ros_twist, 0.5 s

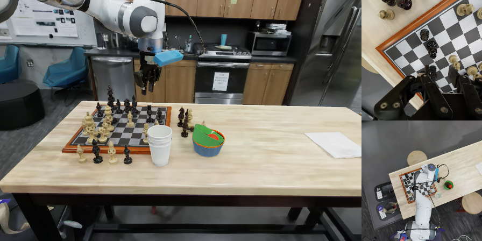R 662 -173 166, 5 12 -99, -93 36 0, 40. Camera -68 -456 467, 85 16 -49, 21 -98 3

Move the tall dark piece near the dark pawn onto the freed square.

twist: {linear: {x: -0.083, y: 0.025, z: 0.077}, angular: {x: -0.12, y: 0.04, z: -0.01}}
gripper: {position: 0.040}
